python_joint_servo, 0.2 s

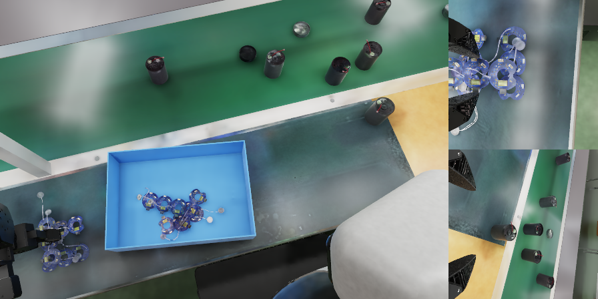R joints 32 -8 -60 -138 -1 44 77, 268 -451 218, 75 30 -59, 36 -93 -2, 92. L joints 96 104 67 -63 -93 -54 17, 326 611 37, 4 -5 -100, -7 100 -5, 53. Camera 139 166 966, 33 -8 -94, -25 -97 0
right.servo_j([0.552, -0.134, -1.039, -2.409, -0.015, 0.762, 1.350])
right.gripper.move(0.092)
left.servo_j([1.682, 1.822, 1.169, -1.100, -1.627, -0.950, 0.299])
left.gripper.move(0.053)

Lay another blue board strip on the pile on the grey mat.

left.servo_j([1.709, 1.852, 1.160, -1.034, -1.669, -0.951, 0.355])
left.gripper.move(0.038)
